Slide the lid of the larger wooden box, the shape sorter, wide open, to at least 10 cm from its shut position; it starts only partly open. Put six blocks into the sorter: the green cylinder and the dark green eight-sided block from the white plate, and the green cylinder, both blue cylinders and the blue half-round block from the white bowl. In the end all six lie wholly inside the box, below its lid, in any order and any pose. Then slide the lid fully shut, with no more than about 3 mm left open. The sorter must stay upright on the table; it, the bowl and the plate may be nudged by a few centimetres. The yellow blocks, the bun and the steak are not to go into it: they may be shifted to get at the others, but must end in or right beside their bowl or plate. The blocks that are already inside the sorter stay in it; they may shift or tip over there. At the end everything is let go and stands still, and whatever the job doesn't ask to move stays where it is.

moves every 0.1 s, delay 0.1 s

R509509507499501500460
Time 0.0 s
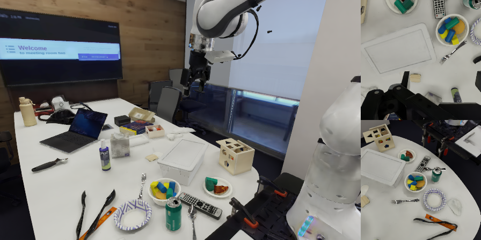C520 R517542431492599515431506427088e609454341

R519519514499503500460
R528527521498504500460
R525524521499503500460
R526525523499502500460
R526525524500502500460
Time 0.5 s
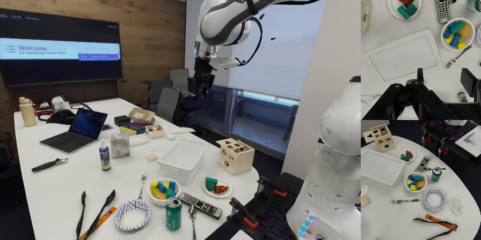C520 R524549435494599513428504430050e609454342

R529528526500502500460
R525523522500502500465
R527524523500502499475
R528525524500502499485
R531528527500502499495
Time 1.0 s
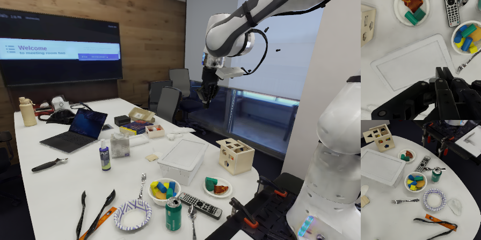C520 R533558442494599511425503434002e607454346

R526523524
R527525524500502499500
R528525525
R531528527500502499500
R527524524
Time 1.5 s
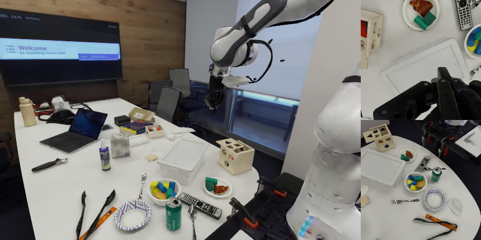C520 R542567449495599509422502437000e605454351

R527525524500502499500
R528526525500502499500
R530528527500503500500
R526524523
R526525524500502500500
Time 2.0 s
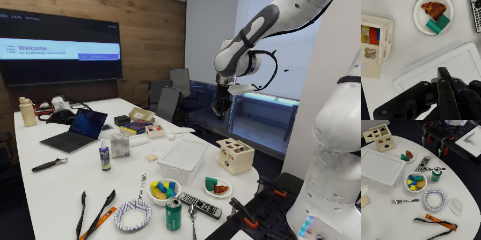C520 R553577456497600508419502441000e602455358

R526526524499502500500
R528528527499503500500
R523522525
R523523527499503501500
R524525529499503501500
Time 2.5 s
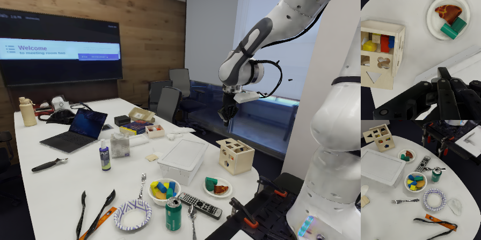C520 R563587462499600506417502444000e599457366

R527528531499503501500
R523524528
R524525528499502500500
R524526529499503500500
R527528531499503501500
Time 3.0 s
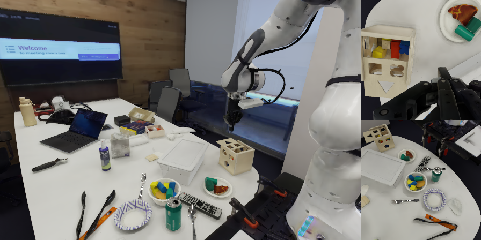C520 R572596469499600504415501448000e596460376

R523524528
R525525529499503500500
R526526530499503500500
R527528531499503500500
R524524529
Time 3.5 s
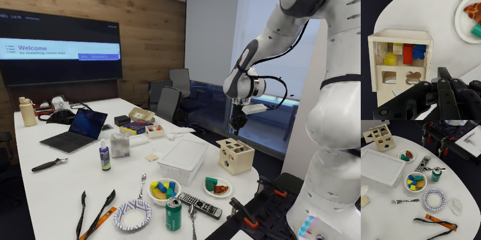C520 R582605476500600501412500452000e593465386

R522523527500502501500
R518520525500502501500
R515517523
R513514521501501501500
R510512518
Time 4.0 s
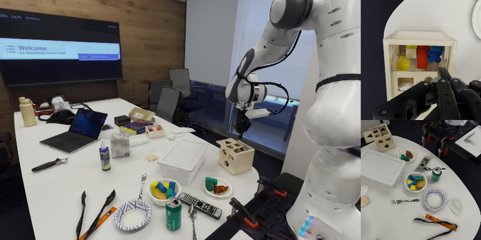C520 R590613482501600499411500455000e593470394

R508509516501501501500
R506508515
R505506514
R505506514
R506506513501501502500
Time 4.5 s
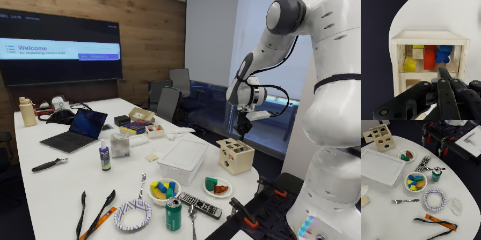C520 R593616485501600499410501456000e592473398

R505505512
R503503510
R500502509
R499500508
R498500508
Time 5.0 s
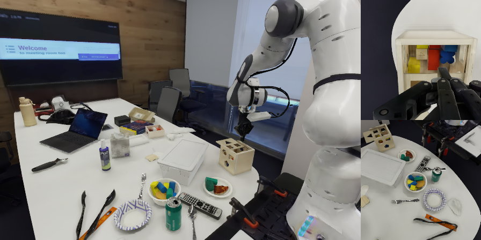C520 R595618486501600499410501457000e593474400

R498500507
R499500506
R500500504
R500500503
hold
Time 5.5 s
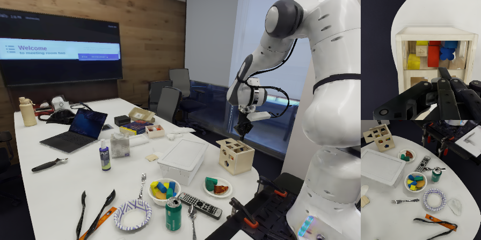C520 R594618488500600499410499457000e593475400

hold
hold
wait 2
R500515498
R500530496
R501536495
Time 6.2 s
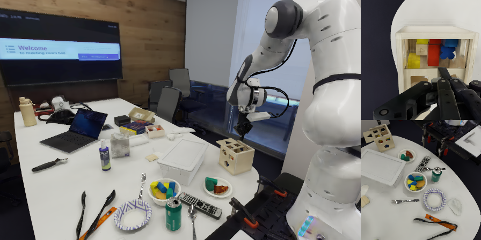C520 R594619488499600500410499457000e593476401

R501544496
R502547498
R501541500
R500530504
R498520507
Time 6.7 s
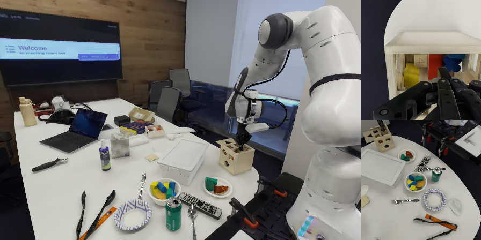C520 R594634486500600499410499457000e592483408

R492510519
R488503526
R487501529
R488501525
R491501518
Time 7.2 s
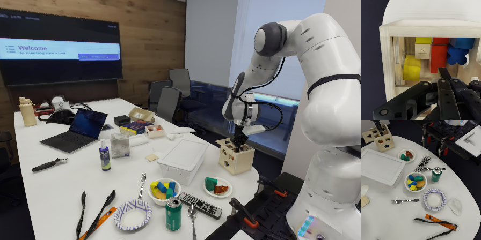C520 R592638493499600501410500456000e591489412

R492501515
R492500512
R492500511
R492499510
R492499510498502499500
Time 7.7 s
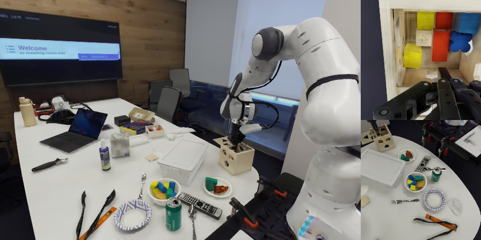C520 R590638498499600501411499455000e590492414

R493499509498502498500
R493499509498502498500
R494499506498502498500
R496499503498502498500
R497499500498502498500
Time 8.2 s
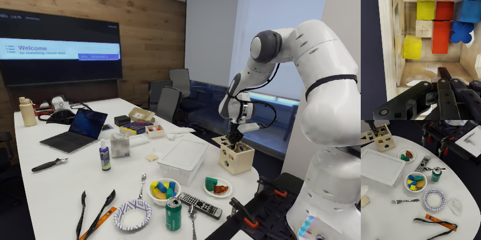C520 R588638502498600502411499455000e590494416

R498499499498502498500
R498498498498502498500
R498498498498502498500
R499498498498501498500
hold
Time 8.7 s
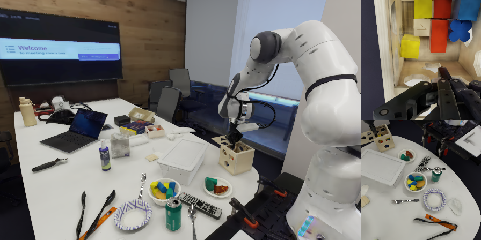C520 R587639502498600501410498456000e589494416

R503499500
R504500500
R503500500
R502501499
hold
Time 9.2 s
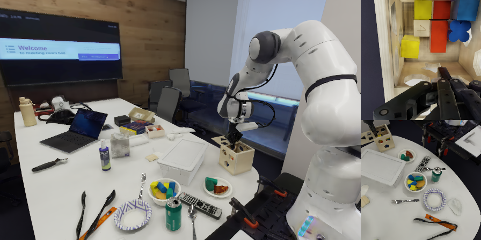C520 R587638502500600500410500456000e589494416

hold
hold
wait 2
R502482495500500500540
R505465490500500500540
R503457489500500500539
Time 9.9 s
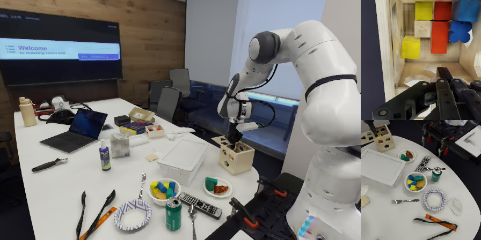C520 R587638502500600500410500456007e589493415

R499453486500500501530
R491458480499500501520
R486465475499500501511
R477477467498502500500
R470485461497504500500
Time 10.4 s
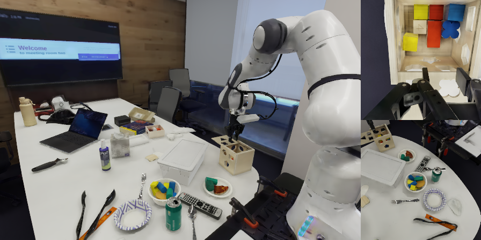C520 R585625500500600500410500456042e588485409

R465491457497506500500
R474493464498505500500
R475494465498504500500
R475493465498504500500
R472494463498504500500
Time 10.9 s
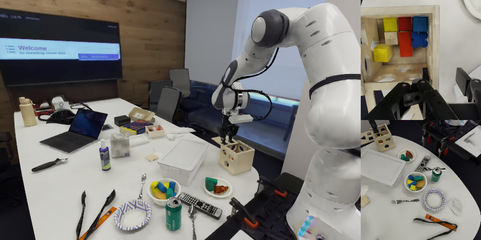C520 R573624490501600496408499461042e584481404

R477493469499503500500
R475493468499503500500
R473493467499504501500
R470494464499505501500
R476494469499504501500
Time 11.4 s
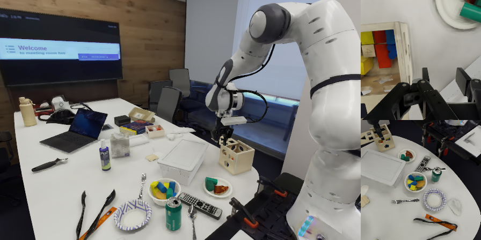C520 R563624480501600493406499465042e580479400

R473494468499504501500
R471494467499504501500
R466494464499504501500
R472494469499503502500
R471494468499504502500
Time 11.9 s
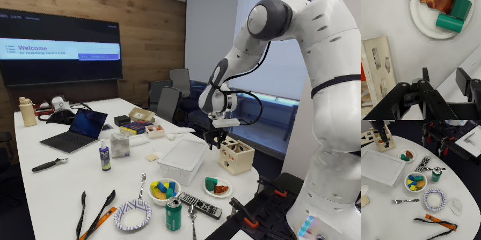C520 R552624470502600491405499469042e576477396

R471495467499504502500
R467495464499505502500
R473495469499504502500
R471495468499504502500
R469495467499505503500
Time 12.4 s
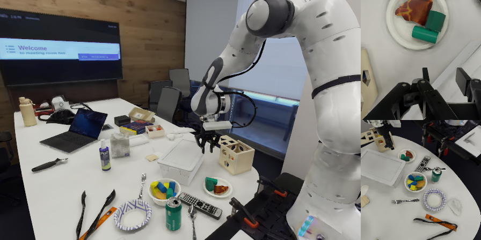C520 R541625461503599489404500473042e572476392

R466495464498505503500
R472494469498505503500
R470494468498505503500
R469494466498506503500
R465495462497506503500
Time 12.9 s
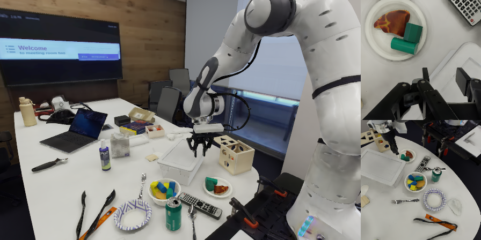C520 R530625452503599487403500477042e569475389

R472495467498505503500
R471495467497505503500
R470495466497505503500
R466495463496506503500
R472495468497505502500
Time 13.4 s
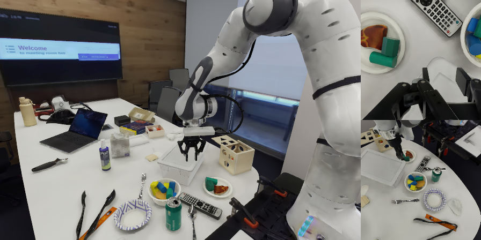C520 R518625442502599486402499481042e566475386

R470497468496506502500
R469500467496507502500
R464502465495508502500
R471502472496506502500
R471510475496504502500
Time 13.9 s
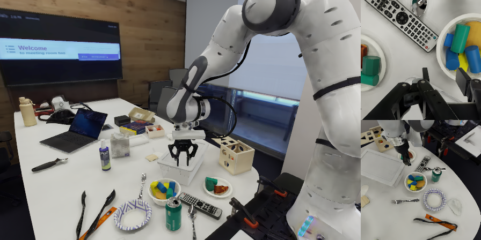C520 R508625431501599483401499487042e562476383

R474516478497503502500
R475519480497503502500
R476519482498502502500
R480515487499502503500
R482514491500502503500
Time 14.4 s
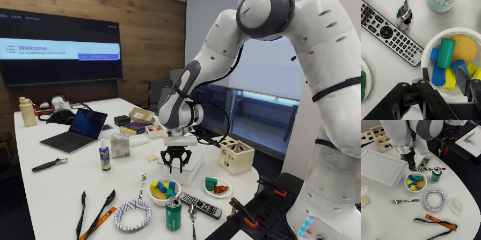C520 R501630423502598481401500488042e558479382

R484512493500502503500
R486512494500502503500
R486511494500502503500
R487511494500503504500
R487510494500503504500
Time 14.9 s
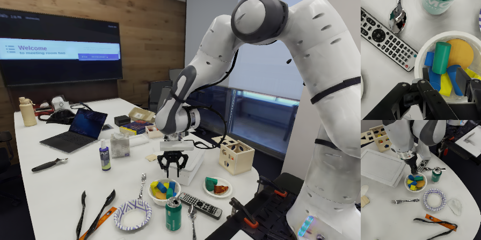C520 R498634421502598481401500488042e555482383

R488510494499502504500
R489508495499502503500
R490506496500502503500
R491504497500502503500
R491502497500502503500
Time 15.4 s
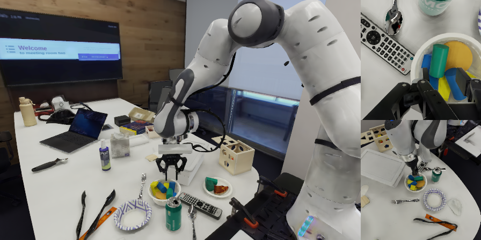C520 R496637420502598481401500488042e553483383

R492501498500502503500
R493501498500502503500
R493501498500502503500
R494501498500502503500
R496501498
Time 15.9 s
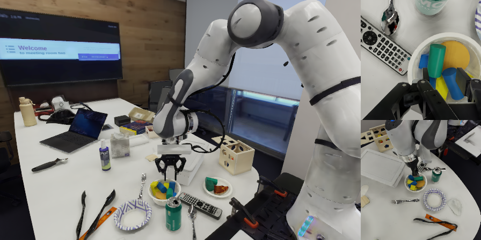C520 R495637420500598481401498490042e553484383

hold
hold
R502499500
R503499500
R503499500
R503499500
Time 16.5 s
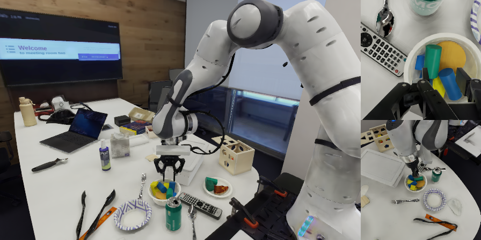C520 R494637419499598481400497491042e552484383

R502499500
R502499499
hold
hold
R500498499
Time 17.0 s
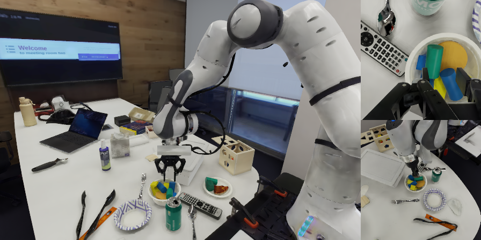C520 R494638419499598481401497490042e552484384

R500498500
R500498500
R500513500
R500525500502500501500
R500534501
R500531501
R499531500
R497527500
R494525501
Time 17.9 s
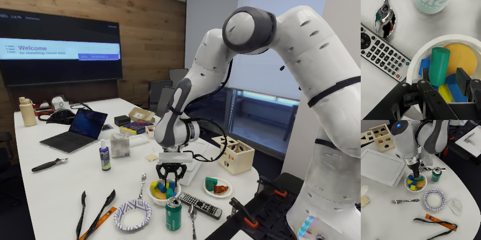C520 R496645418498598482401496490042e550488386

R493523502
R493521502
R493520503
R494518503
R494518503
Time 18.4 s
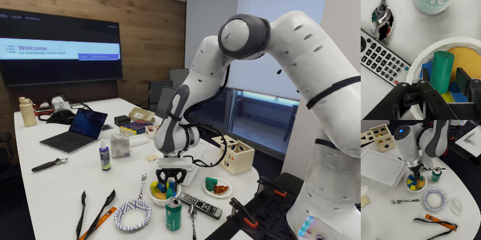C520 R496650417498598483401496490042e548492387

R494518502
R494516503
R494513503
R494511504
R494509504
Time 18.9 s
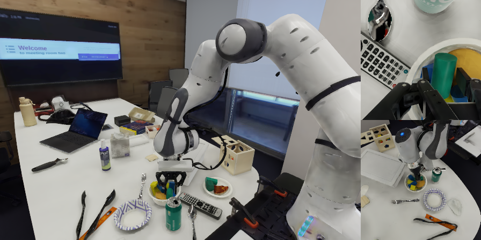C520 R495653417498598483401496490042e547494388

R495508504
R496507503
R497506501
R498504500
R499501500
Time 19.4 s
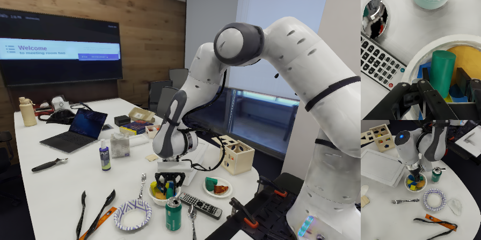C520 R494655418498598483401496490042e546496388

hold
R501498500
R501498499
R502498499
R502498499
R502498499
R502498499
R502498499
R502498499500500500460
R502498499500500500460
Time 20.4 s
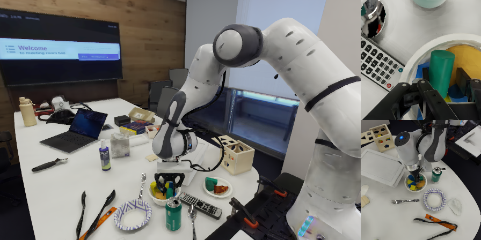C520 R494656418498598483401496490041e546497389

R502498499500500500461
R501498499500500500470
R501498499500500500471
R501498499500500500471
R501498499
hold
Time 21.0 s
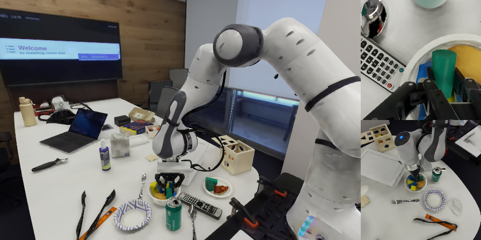C520 R494656418498598482401496490030e546497389

hold
hold
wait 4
R503478502
R505456505
R507440505
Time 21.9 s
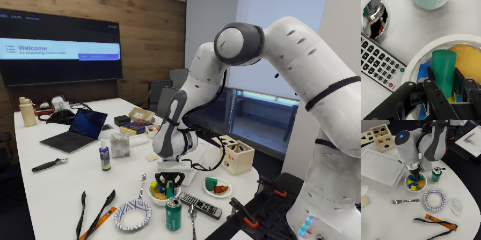C520 R494654418497598483401496490030e547494388

R509431505
R514434506
R518442506
R531446514
R542448522
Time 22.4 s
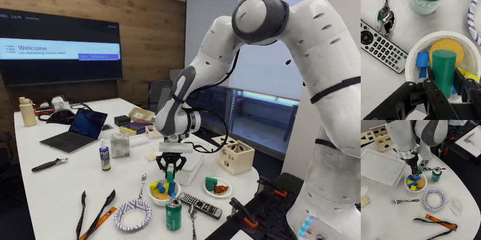C520 R495632421495598482401493491030e556480383

R548458528502492496490
R550467531503486495490
R539479524503486495490
R537488523502486495490
R537494524502485495490
